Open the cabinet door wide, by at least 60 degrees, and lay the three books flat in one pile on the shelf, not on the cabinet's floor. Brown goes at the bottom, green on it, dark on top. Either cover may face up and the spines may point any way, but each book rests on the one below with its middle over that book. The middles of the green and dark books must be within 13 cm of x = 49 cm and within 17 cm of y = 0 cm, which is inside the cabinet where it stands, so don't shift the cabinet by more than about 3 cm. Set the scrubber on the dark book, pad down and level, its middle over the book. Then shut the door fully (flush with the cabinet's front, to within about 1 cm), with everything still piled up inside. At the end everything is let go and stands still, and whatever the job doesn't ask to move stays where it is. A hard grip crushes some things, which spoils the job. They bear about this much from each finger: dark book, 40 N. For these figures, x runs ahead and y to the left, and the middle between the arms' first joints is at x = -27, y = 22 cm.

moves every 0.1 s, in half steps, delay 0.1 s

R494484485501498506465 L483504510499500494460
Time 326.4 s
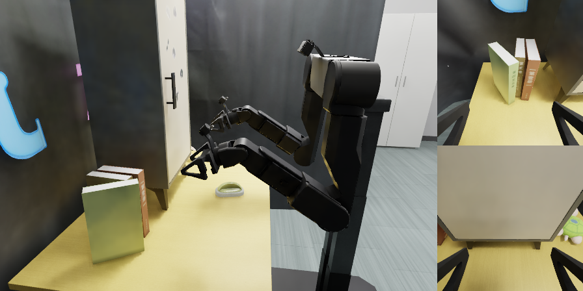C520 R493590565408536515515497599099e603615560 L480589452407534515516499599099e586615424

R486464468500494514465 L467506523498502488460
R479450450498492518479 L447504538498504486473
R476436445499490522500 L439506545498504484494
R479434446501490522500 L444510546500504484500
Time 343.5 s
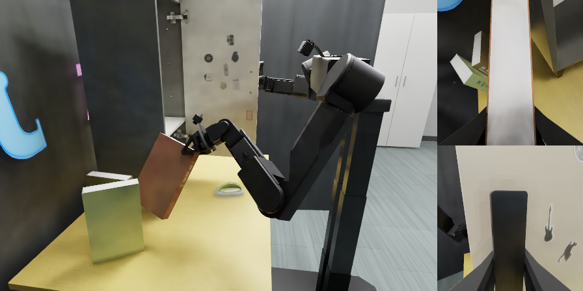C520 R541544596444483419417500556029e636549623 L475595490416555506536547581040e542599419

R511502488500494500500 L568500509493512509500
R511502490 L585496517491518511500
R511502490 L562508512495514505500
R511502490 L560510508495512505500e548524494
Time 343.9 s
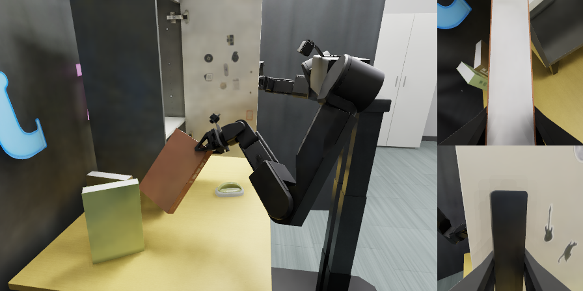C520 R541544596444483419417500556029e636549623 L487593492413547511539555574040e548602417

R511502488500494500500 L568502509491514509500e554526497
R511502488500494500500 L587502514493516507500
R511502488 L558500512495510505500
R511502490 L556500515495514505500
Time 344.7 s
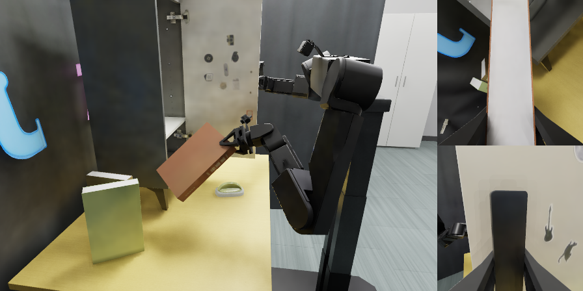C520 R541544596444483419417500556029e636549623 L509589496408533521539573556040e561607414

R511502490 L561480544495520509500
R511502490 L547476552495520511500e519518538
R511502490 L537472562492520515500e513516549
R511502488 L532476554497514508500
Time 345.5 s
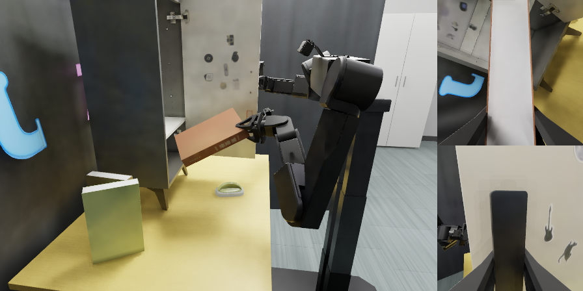C520 R541544596444483419417500556029e636549623 L523576517411514544532588535040e557609427

R511502488 L494488572490516514500
R511500488500494500500 L485486565490512515500
R511502488 L477484566490514515500
R511502490 L469490571488516516500
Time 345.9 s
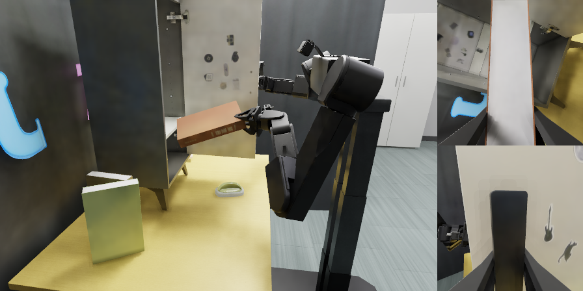C520 R541544596444483419417500556029e636549623 L521572527415508552525593527040e550606434

R511502490 L462492564488512516500
R511502490 L448502551489510512500
R511502488500494500500 L437510543489510510500
R511502488 L422514533487504512500
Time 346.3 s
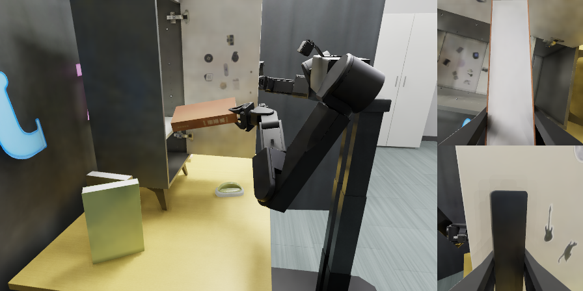C520 R541544596444483419417500556029e636549623 L514569538421502562517597518040e540601438

R511502488 L440512516491498505500
R511502490 L438522506490498503500
R511502490 L430528507492502503500
R511502488 L405530501489498506500
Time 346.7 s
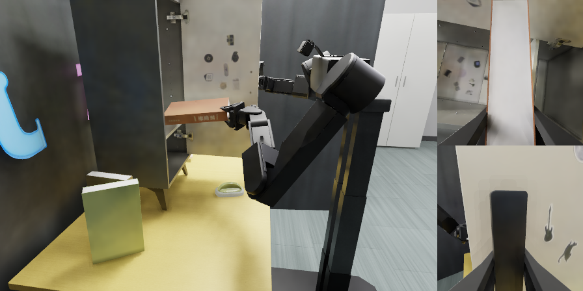C520 R541544596444483419417500556029e636549623 L504569543425499566510599513040e533595437

R511502488 L427526496490494501500
R511502490 L431526497492494501500
R511502490 L430526501494500503500
R511502488 L409528496491496505500
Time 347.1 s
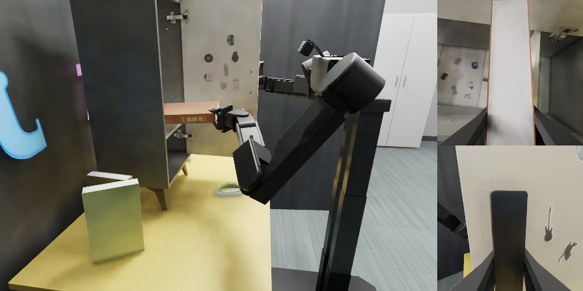C520 R541544596444483419417500556029e636549623 L492572544427499568507599509040e528591435

R511502488 L424528488492492501500
R511502490 L428528492492494501500
R511502490 L427528498494498503500
R511502488 L408526494493496505500
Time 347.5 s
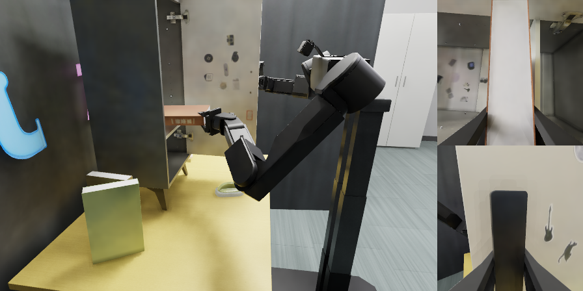C520 R541544596444483419417500556029e636549623 L482574544427499569504600505040e525587434

R511502488 L428528490492494501500
R511502490 L430528489492492501500
R511502490 L430526493494496501500
R511502488 L427524496494494501500
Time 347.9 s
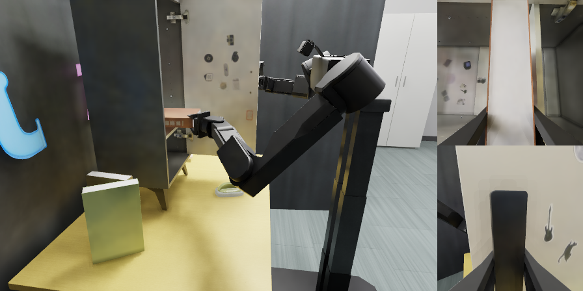C520 R541544596444483419417500556029e636549623 L470578544428500569501600501040e522584434

R511502488 L434522493496492501500
R511502490 L453518498
R511502490 L466516505
R511502488 L475514509
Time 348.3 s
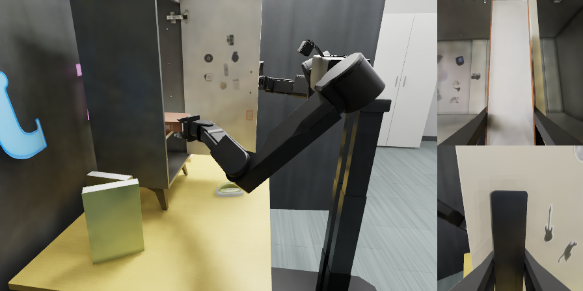C520 R541544596444483419417500556029e636549623 L461582542426501568500600498040e520581435

R511502488 L479516507
R511502488 L478514505
R511502488 L480514505
R511502490 L480512505
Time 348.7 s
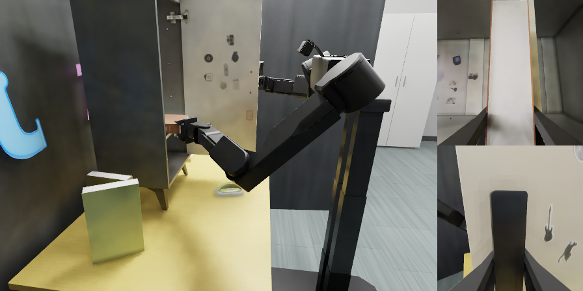C520 R541544596444483419417500556029e636549623 L458584542426501568500600498040e519581436

R511502488 L480512505
R511502490 L484508504
R511502488 L488504504
R511502488 L493500505
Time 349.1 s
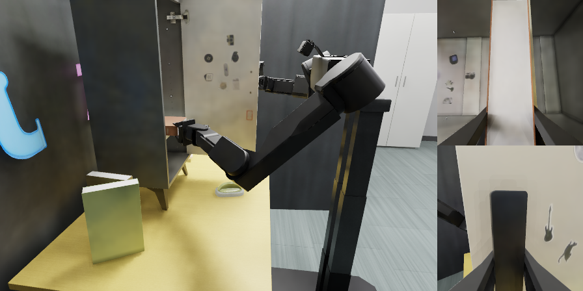C520 R541544596444483419417500556029e636549623 L456586542426501567500600498040e519581437

R511502490 L493500505
R511502490 L495500505
R511502488 L496500501
R511502488
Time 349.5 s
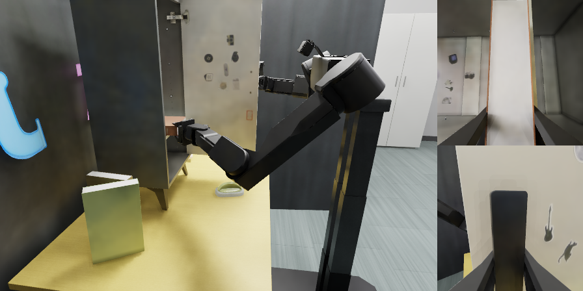C520 R541544596444483419417500556029e636549623 L455586543426501567501600499040e519581438

R511502490
R511502488
R511502488
R511502488
R511502490
R511502490
R511502488
R511502488 L500500502500502500527
R511502488 L500500502500502500527
R511502488 L500504500498500500517
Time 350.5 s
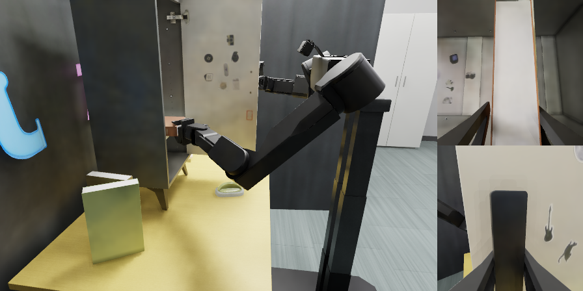C520 R541544596444483419417500556029e636549623 L455585543426500567500600499056e519581438

R511502490 L502510498
R511502490 L502512500
R511502488 L502512500
R511502488 L502510498
R511502488 L522508495
R511502490 L541508492
